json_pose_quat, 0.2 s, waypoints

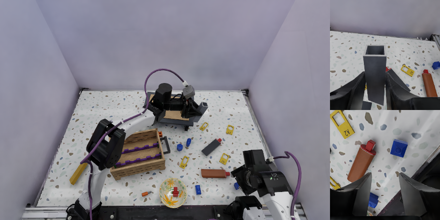R 120 -311 96, 35 -23 -91, -86 -46 -22, 46. L 399 -159 230, 4 -100 -9, -100 -5 6, 28. Camera -110 21 871, 62 -2 -78, -2 -100 2
{"right": {"position": [0.120, -0.311, 0.096], "rotation": [0.005, 0.827, -0.519, 0.216], "gripper": 0.046}, "left": {"position": [0.399, -0.159, 0.230], "rotation": [0.483, 0.547, -0.494, 0.474], "gripper": 0.028}}

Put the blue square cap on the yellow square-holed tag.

{"right": {"position": [0.124, -0.313, 0.095], "rotation": [0.007, 0.823, -0.523, 0.224]}, "left": {"rotation": [0.483, 0.546, -0.494, 0.474], "gripper": 0.000}}
